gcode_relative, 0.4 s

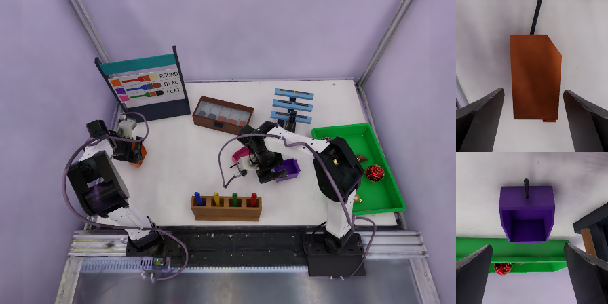R 274 -142 82, 6 -25 -97, 98 22 1, 86. L 343 437 57, 54 -15 -83, -26 -97 0, 72. Camera -157 29 973, 48 2 -88, 0 -100 -3

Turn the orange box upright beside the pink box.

T1 G91 G1 X0.0 Y0.0 Z0.0 A0.0 B0.0 C0.0 S87.3
T2 G91 G1 X0.3 Y0.7 Z-0.1 A0.3 B-0.1 C0.5 S68.0
